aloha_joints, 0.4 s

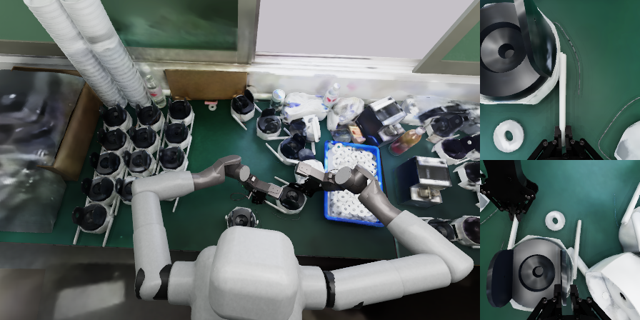R joints 111 77 -127 -114 47 34 41, 367 -234 106, 15 41 -90, 94 -34 0, 11. L joints -70 21 95 -88 -26 26 -53, 324 -85 22, -23 -48 -85, -90 44 0, 4. Camera 30 34 1145, 40 0 -92, 4 -100 2
[-1.220, 0.370, 1.664, -1.535, -0.459, 0.455, -0.920, 0.06, 1.940, 1.340, -2.224, -1.989, 0.829, 0.594, 0.714, 0.16]

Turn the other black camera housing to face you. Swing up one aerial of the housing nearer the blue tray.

[-1.236, 0.384, 1.642, -1.557, -0.476, 0.466, -0.944, 0.00, 1.937, 1.339, -2.223, -1.985, 0.829, 0.591, 0.714, 0.00]
